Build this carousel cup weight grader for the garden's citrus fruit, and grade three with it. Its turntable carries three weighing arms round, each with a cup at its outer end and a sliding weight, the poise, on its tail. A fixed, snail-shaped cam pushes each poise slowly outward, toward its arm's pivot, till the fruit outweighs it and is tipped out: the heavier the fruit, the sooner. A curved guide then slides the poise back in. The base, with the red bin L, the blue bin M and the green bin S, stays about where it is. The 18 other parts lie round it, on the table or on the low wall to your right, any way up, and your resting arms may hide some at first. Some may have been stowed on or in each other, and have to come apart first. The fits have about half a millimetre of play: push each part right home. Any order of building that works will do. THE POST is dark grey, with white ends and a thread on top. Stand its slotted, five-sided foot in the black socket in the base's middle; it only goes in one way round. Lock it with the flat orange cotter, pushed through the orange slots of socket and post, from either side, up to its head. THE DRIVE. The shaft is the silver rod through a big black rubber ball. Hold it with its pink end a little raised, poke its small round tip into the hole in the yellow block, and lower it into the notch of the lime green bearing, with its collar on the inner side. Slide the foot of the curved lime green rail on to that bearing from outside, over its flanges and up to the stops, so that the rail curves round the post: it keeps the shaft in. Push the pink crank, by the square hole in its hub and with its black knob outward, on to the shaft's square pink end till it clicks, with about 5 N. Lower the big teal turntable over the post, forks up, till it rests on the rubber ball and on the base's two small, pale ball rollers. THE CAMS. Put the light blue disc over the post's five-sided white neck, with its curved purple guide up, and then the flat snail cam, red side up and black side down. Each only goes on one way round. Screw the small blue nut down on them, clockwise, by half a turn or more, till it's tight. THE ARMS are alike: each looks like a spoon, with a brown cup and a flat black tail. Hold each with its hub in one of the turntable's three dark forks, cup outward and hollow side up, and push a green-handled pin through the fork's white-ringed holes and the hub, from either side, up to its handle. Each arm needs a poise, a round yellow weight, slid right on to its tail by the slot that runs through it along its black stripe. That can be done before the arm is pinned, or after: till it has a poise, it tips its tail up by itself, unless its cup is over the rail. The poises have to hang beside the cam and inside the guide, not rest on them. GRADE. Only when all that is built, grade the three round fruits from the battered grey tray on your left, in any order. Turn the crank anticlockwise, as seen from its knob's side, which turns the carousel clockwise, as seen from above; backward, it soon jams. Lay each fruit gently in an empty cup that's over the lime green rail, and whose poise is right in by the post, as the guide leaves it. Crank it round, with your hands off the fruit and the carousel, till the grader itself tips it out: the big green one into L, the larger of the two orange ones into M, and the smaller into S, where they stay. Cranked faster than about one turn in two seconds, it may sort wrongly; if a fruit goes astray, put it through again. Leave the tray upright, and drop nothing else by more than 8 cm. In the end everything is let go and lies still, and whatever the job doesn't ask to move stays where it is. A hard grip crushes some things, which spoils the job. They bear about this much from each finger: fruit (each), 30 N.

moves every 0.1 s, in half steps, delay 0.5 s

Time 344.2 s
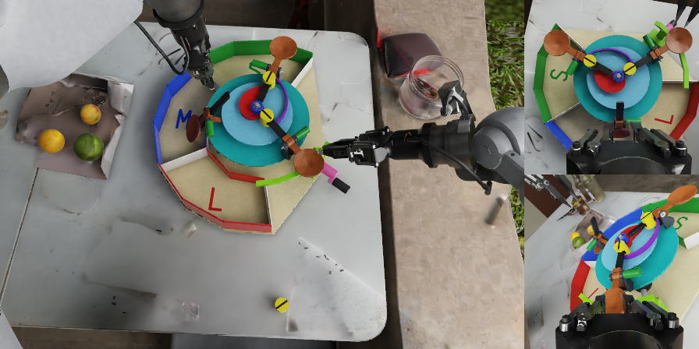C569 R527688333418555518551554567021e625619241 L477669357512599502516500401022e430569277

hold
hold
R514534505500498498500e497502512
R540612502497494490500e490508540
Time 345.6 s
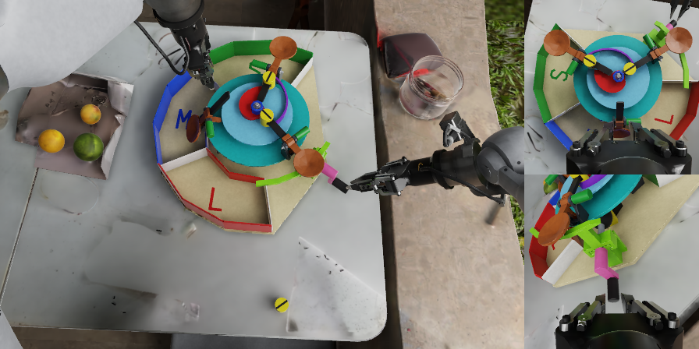C569 R543717327426567508552550570021e623622247 L477669357512599502516500401022e430569277

L585592358474582501500e506538540
L583592330470600500500e508546544
L567580319470606498500e508550546
L547562330472604499500e506550542
L527544355476594497500e506548538
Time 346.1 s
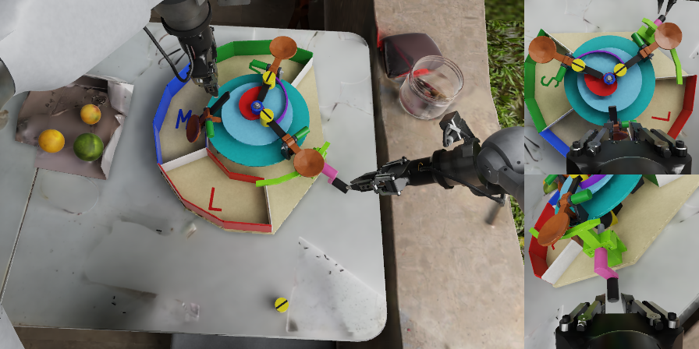C569 R543717327426567508552550570021e623622247 L479671354511599500507499400022e430569278

L517528395484574497500e504538530
L509516436490546497500e501526518
L507506472494518498500e502512508
L502500492
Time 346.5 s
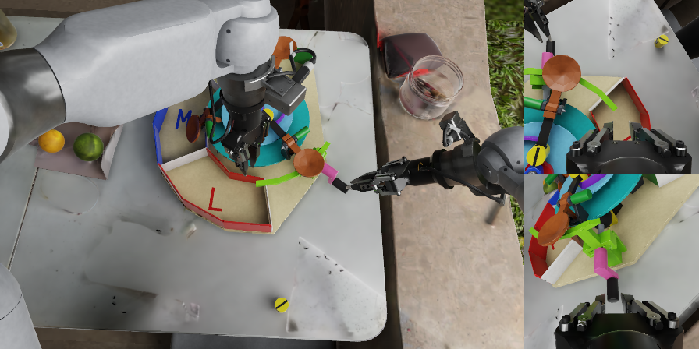C569 R543717327426567508552550570021e623622247 L494690319498597475436479426022e431579287

hold
hold
hold
L500504492498506498500e500506504
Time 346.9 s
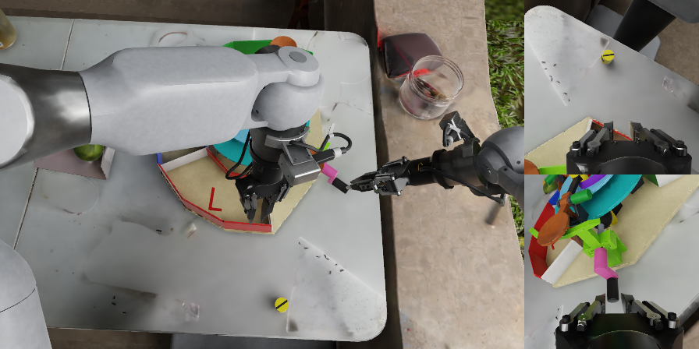C569 R543717327426567508552550570021e623622247 L496696301486594469410475464022e432585292

L501522476496524498500e503520514
L502544454494546498500e507542526
L505560432490566494500e512562537
L512564417489580489500e512576541
L520562413489586485500e514588541
L531556411489588479500e514596539
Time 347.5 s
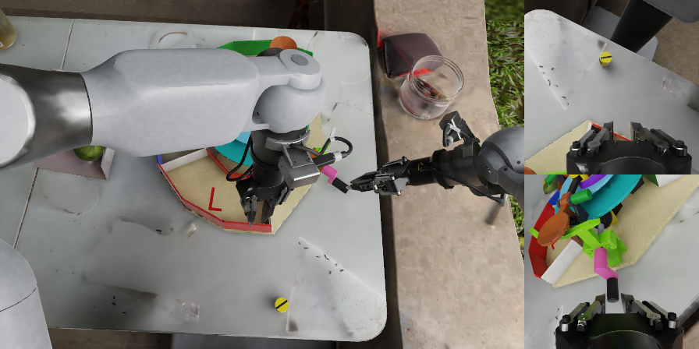C569 R543717327426567508552550570021e623622247 L496697300485594469408475469022e432587293

L538548416489586477500e514596533
L544536424493578476500e515592525
L547524436495566476500e511580519
L538512452497550480500e507562510
